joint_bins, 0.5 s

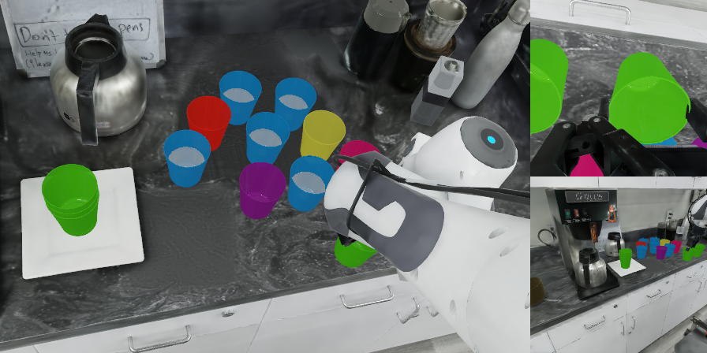R joints -9 6 -15 -135 14 149 -45, 502 -212 83, 17 3 -98, -14 99 1, 73. Camera 178 164 854, 49 -26 -83, -24 -96 15

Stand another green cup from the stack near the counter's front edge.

130 128 126 129 126 127 130 255
